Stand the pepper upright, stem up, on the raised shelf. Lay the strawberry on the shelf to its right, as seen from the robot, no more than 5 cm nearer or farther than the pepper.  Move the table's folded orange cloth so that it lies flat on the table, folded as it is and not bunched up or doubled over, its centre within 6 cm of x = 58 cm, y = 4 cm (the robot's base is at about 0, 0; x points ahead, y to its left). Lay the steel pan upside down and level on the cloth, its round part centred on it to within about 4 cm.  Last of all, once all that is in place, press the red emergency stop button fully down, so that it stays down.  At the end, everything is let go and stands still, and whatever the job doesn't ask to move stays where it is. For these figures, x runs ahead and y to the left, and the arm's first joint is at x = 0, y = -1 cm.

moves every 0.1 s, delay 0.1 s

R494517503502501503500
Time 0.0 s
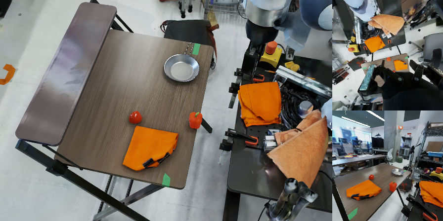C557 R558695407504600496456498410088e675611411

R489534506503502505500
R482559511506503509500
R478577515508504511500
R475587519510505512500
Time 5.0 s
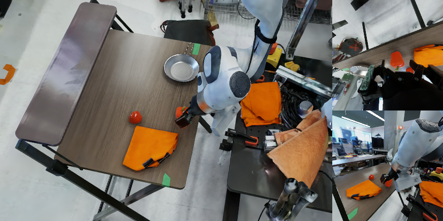C557 R518788432460587528442500419088e594637451

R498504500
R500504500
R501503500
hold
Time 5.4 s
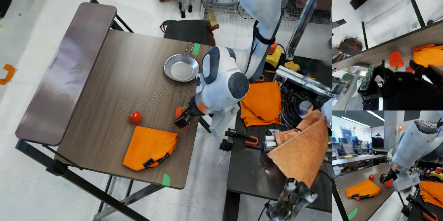C557 R517789432460587528442500419088e594637451

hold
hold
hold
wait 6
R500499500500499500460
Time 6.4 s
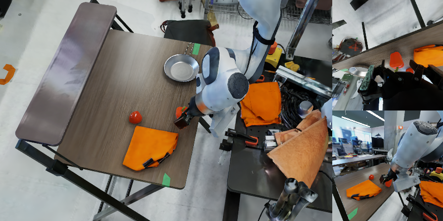C557 R517789432461587528442500419088e593638451

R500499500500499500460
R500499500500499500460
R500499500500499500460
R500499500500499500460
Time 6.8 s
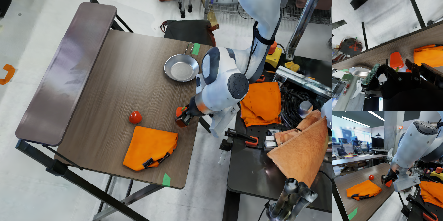C557 R517789432461587528442500419062e593638451

R500499500500500500460
R501499500500500500460
R501500500500500500460
R501500500500500500460
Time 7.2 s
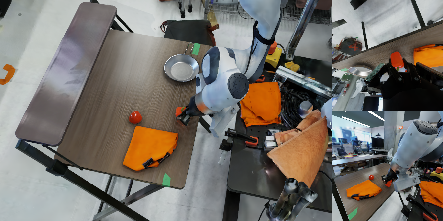C557 R517789432460587528442500418046e593637451

R501500500500500500460
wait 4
R497483501
R493466502
R479444505499498499490
R467426509499495499490
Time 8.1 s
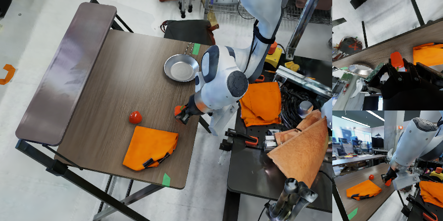C557 R516786432461588528443500418046e595635450

R450424515500491500490
R438430520500488501490
R429444523499486500490
R423457523498484499490
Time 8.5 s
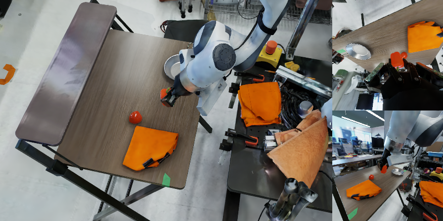C557 R501765436459587525450501413046e602628447

R419465523498483499490
R415470522497483499490
R413474521496483499490
R411477521496483498490
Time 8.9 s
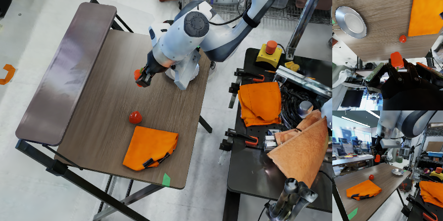C557 R480750444455587519465503406046e601630450

R414484521496486498490
R416490519496488498490
R422500515496492498490
R426507513496495498490
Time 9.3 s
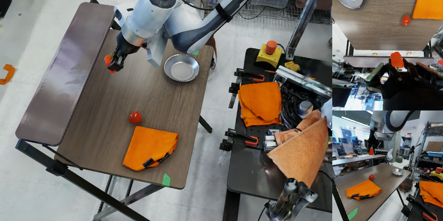C557 R458741451454588512480503402046e594641456

R431513509496498498490
R435516506496499498490
R441518506496500499490
R446519507497501499490
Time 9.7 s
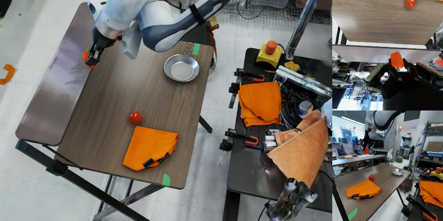C557 R440740454454588509484502401046e584655456

R455526508497501499490
R463532508497502499490
R474539507498502499490
R483544506
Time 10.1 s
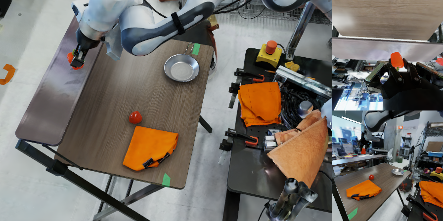C557 R429744454453588508485501401046e576669451

R491541505
R494536504
R495524504
R495514504
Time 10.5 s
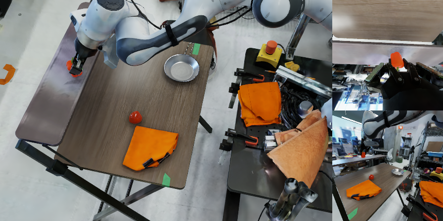C557 R427754455454589508484501401046e573678448

R496509503
R496507503
R497508502
R498509502
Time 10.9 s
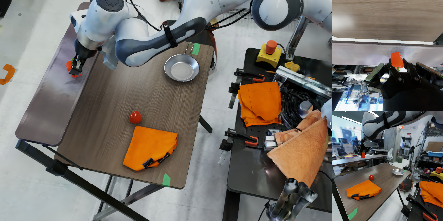C557 R426755455454588508484501401046e573680447

R498509501
R499507501
R499503501
hold
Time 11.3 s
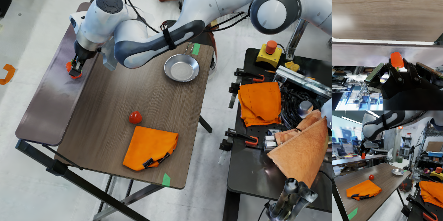C557 R425756456454589508483500401046e572682446

hold
R501501500
R502501500
R502501500
R502501500
R502501500
R502501500
R502501500
R502501500
R502501500500500499530
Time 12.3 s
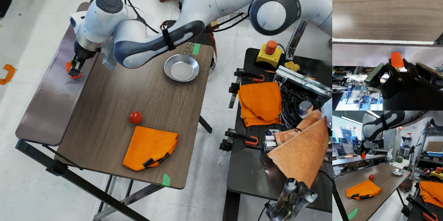C557 R425756456454588508483500401046e572683445

R502501500500500499530
R502501500500500499530
R501500499500500499523
R500498499499500500514
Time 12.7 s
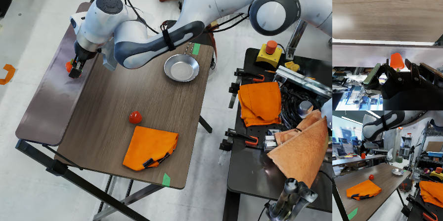C557 R426758456455589508483500401066e572683446

R499496499499500500505
R499496499
R499496499
R499496500
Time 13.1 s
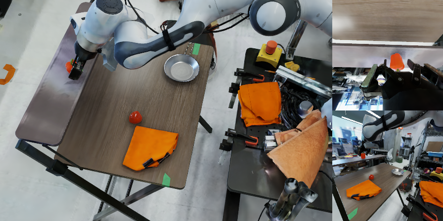C557 R426758456455589508483500401076e572683446

R499496500
R500497500
hold
hold
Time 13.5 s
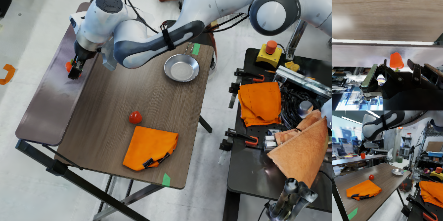C557 R425757456455589507483499401076e572683446

R508490499
R516480498
R526473496
R536469495
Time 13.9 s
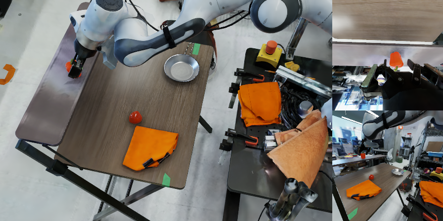C557 R426754456455589507484499401076e573679447

R547475493
R556482492
R565493489
R571500488502502500500
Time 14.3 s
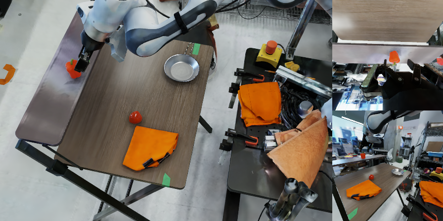C557 R434746454454589506484498401076e579664453

R577508482502506500500
R581514478503509501500
R577521472503515502500
R572525469503519503500
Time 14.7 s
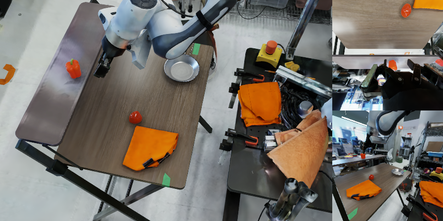C557 R451748449455589509479499402076e587649455

R561527465503523504500
R551527462503525506500
R545528458503527507500
R543531455502528508500
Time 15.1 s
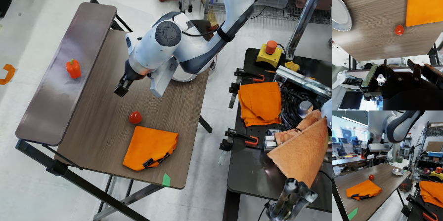C557 R467759440457587522458503409076e589639444

R543540455503531508500
R544548455503533508500
R529551472502525507500
R512555487501516505500
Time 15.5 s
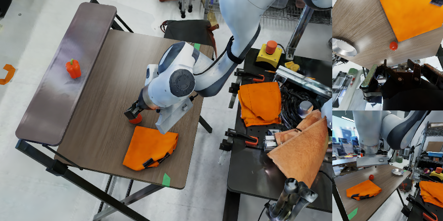C557 R480770426461584539432503427076e585639431

R500542500499508504500
R494529506499503503500
R492516503498501503500
R493509497498499503500
